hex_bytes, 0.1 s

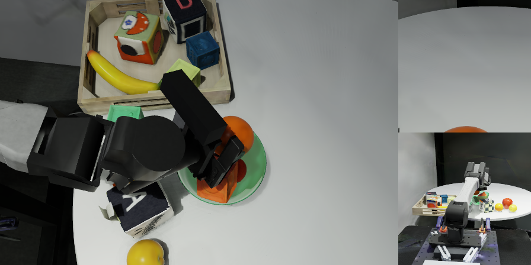R 40 444 198, 78 34 52, 56 -3 -83, 65. Camera 543, -1 90 43, 100 1 0

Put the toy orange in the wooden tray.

8957F37D57B17F880CAAC
